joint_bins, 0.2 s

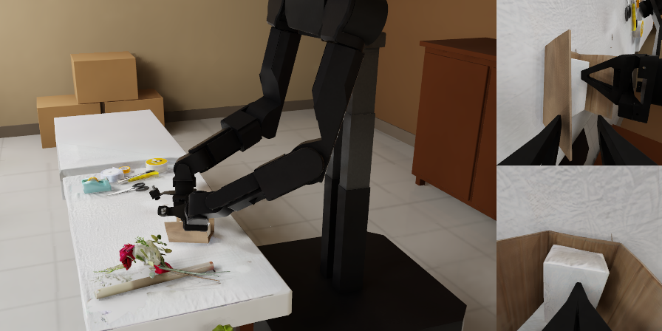R joints -13 3 24 -61 -30 -31 63, 479 -126 50, 3 12 -99, -28 -95 -13, 0. L joints 18 -3 -32 46 64 -20 -57, 471 -39 97, -5 -80 -59, -18 -57 80, 37. Torso joints 120. Base. Camera 758 1401 795, -28 -90 -34, -95 30 0

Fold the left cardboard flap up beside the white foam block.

128 128 128 128 128 128 128 0 126 130 128 128 128 128 129 93 128 128 128 128
